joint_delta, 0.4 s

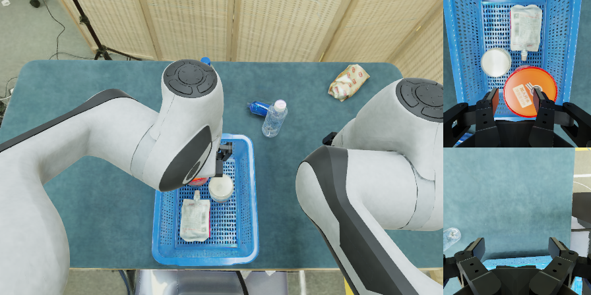R joints 0 -21 1 -148 0 126 45, 407 -243 250, 0 0 -100, -100 -1 0, 85. L joints -19 -5 -7 -136 0 131 105, 438 34 218, 0 1 -100, -7 100 1, 47. Camera 224 -19 838, 38 1 -93, 7 -100 1

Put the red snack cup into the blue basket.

L500392506432481460518538
